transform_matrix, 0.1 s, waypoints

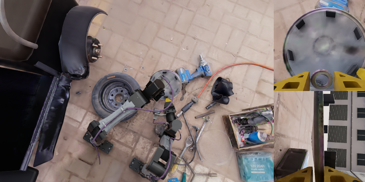R 439 -78 145, 77 63 -12, 8 9 99, 7. L 464 1 252, 62 -17 -76, -26 -96 0, 21. Camera 197 -24 1295, 17 12 -98, 50 -86 -1
right matrix: -0.632 0.082 0.770 0.439 0.774 0.089 0.626 -0.078 -0.018 0.993 -0.120 0.145; gripper: 0.007
left matrix: 0.736 -0.264 0.623 0.464 -0.203 -0.964 -0.170 0.001 0.646 -0.001 -0.764 0.252; gripper: 0.021

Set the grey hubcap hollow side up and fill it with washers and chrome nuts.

right matrix: -0.625 0.089 0.775 0.439 0.780 0.092 0.619 -0.078 -0.016 0.992 -0.127 0.145; gripper: 0.000
left matrix: 0.767 -0.280 0.578 0.507 -0.218 -0.960 -0.176 -0.006 0.604 0.009 -0.797 0.226; gripper: 0.000
